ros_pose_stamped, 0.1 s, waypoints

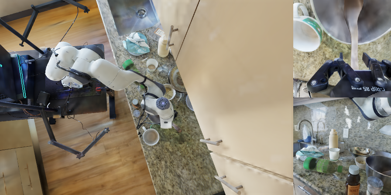R 654 -458 165, 18 -27 -95, 82 57 -1, 55. Camera 505 -485 1372, 1 18 -98, 99 -12 -1
pose: {position: {x: 0.6544, y: -0.4578, z: 0.1646}, orientation: {x: 0.458, y: 0.874, z: -0.080, w: 0.143}}
gripper: {position: 0.0553}

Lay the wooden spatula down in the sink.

pose: {position: {x: 0.6674, y: -0.4667, z: 0.1588}, orientation: {x: 0.454, y: 0.874, z: -0.084, w: 0.153}}
gripper: {position: 0.0551}
